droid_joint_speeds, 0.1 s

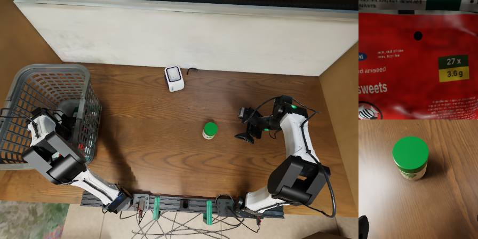R joints -16 101 80 -70 -40 -90, 333 -231 163, 16 62 -77, 97 -25 -1, 97. L joints 48 118 87 -60 0 41, 251 535 55, -2 -1 -100, 12 -99 1, 97. Camera 26 36 908, 40 0 -92, 6 -100 2

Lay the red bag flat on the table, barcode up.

[0.00, 0.00, -0.01, 0.01, 0.00, 0.00, 0.01, 0.00, 0.01, 0.01, 0.00, 0.00, 0.00, 0.00]
